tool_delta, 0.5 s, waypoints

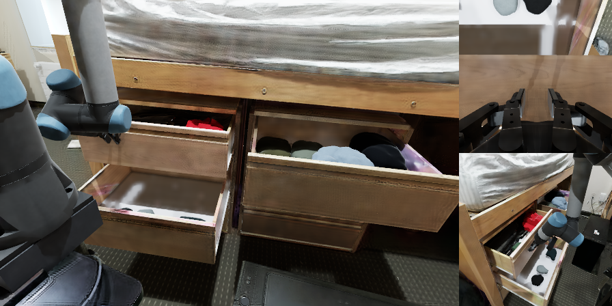R -435 400 783, 7 87 49, -99 0 14, 31. Camera -128, 2 49 87, 100 -4 0

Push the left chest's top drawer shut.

R478499512500500500501
